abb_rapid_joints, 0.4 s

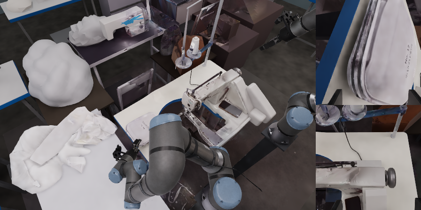R joints -72 -53 -112 -76 81 15, 375 -371 563, 51 -1 -86, 0 -100 1, 87. L joints -37 -129 -118 -53 39 38, 527 434 72, 43 -72 -54, 25 -48 84, 80. Camera 66 626 1201, 46 -35 -81, -62 -79 -1
T_ROB_R: MoveAbsJ [-72.3,-52.5,-111.5,-76.4,80.7,14.7], vmax, fine, tool0;
T_ROB_R: g_MoveTo 87.4;
T_ROB_L: MoveAbsJ [-37.3,-129.1,-118.3,-52.6,38.8,37.9], vmax, fine, tool0;
T_ROB_L: g_MoveTo 79.7;

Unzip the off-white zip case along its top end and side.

T_ROB_L: MoveAbsJ [-38.5,-131.5,-107.4,-67.0,43.9,63.5], vmax, fine, tool0;
T_ROB_L: g_MoveTo 62.0;
